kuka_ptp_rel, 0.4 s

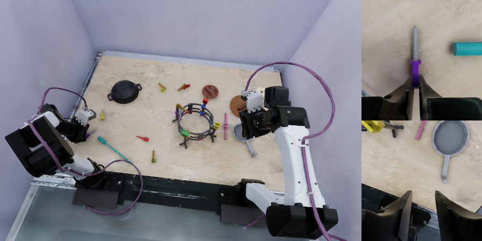R joints 2 64 68 -70 -10 -21, 215 -280 205, 38 17 -91, 42 -91 1, 35. L joints 43 84 40 -40 23 74, 188 439 18, 34 -21 -92, -52 -85 0, 8. Camera -118 -37 864, 47 3 -88, 10 -99 2

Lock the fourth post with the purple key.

R: PTP_REL {A1 13.85, A2 6.03, A3 10.59, A4 1.39, A5 -2.68, A6 21.84}
R: GRIP(39.2)
L: PTP_REL {A1 -5.71, A2 -12.88, A3 -1.20, A4 -6.06, A5 8.68, A6 -3.14}
L: GRIP(0.0)
